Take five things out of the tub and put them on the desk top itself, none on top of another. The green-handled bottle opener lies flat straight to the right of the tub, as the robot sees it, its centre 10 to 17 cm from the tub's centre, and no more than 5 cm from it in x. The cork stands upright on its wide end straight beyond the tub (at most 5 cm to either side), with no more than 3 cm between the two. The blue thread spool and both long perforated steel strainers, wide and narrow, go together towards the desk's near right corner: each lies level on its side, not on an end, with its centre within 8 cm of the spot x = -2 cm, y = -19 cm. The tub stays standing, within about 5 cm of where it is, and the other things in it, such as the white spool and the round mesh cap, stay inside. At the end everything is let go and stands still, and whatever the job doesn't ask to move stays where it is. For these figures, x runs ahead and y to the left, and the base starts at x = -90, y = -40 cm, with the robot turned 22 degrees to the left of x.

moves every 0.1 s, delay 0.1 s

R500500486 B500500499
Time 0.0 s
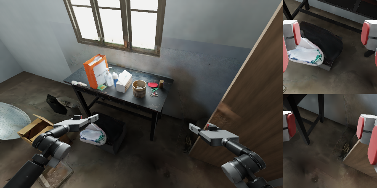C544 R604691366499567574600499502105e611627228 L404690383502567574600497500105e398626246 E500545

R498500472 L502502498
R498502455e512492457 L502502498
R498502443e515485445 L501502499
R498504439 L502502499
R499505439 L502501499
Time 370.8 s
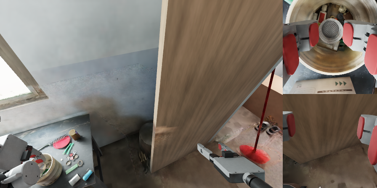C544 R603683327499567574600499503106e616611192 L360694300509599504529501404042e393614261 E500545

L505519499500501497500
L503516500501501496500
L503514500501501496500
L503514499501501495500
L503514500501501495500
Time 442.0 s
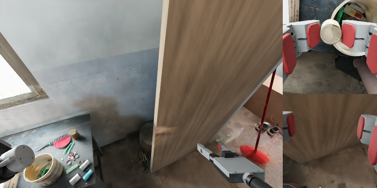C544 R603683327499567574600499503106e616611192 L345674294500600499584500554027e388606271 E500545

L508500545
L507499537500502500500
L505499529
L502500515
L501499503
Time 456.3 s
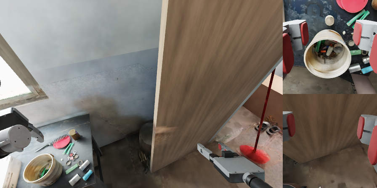C544 R603683327499567574600499503106e616611192 L347669322500600500586500551081e386592283 E500545

hold
hold
hold
hold
hold
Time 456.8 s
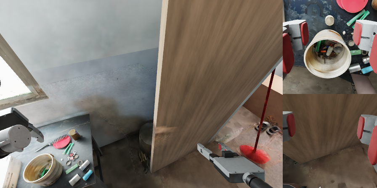C544 R603683327499567574600499503106e616611192 L347669322500600500586500551081e386592283 E500545

hold
hold
hold
hold
hold
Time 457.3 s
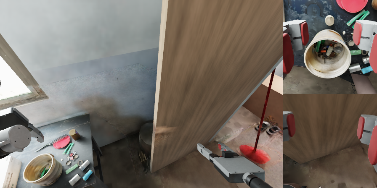C544 R603683327499567574600499503106e616611192 L347669322500600500586500551080e386592283 E500545

hold
hold
hold
hold
hold
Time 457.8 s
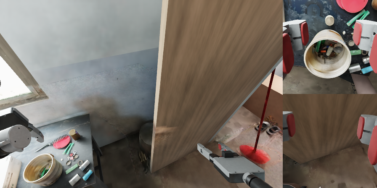C544 R603683327499567574600499503106e616611192 L347669322500600500586500551081e386592283 E500545

hold
hold
hold
hold
hold
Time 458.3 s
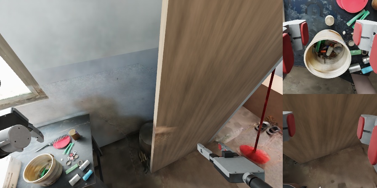C544 R603683327499567574600499503106e616611192 L347669322500600500586500551081e386592283 E500545

hold
hold
hold
hold
hold
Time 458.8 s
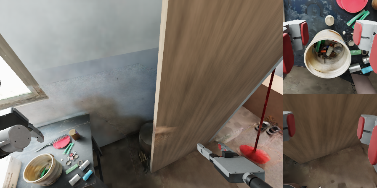C544 R603683327499567574600499503106e616611192 L347669322500600500586500551081e386592283 E500545

hold
hold
hold
hold
hold
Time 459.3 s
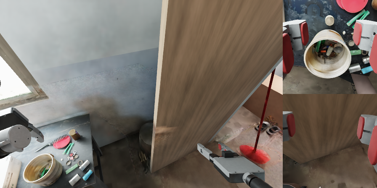C544 R603683327499567574600499503106e616611192 L347669322500600500586500551081e386592283 E500545

hold
hold
hold
hold
hold
